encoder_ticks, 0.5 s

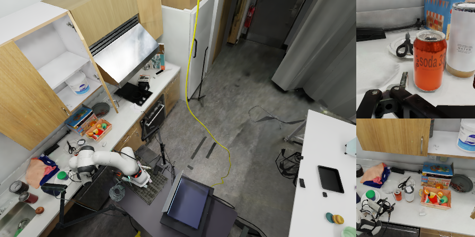R joints 54 43 -12 -123 -112 117 -10, 568 245 98, 93 -29 -24, -31 -95 -1, 87. Camera -697 215 1871, 35 -47 -81, -80 -60 0
2659,2536,1915,648,769,3376,1939,87

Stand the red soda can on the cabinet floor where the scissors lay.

2672,2549,1901,660,761,3373,1938,87
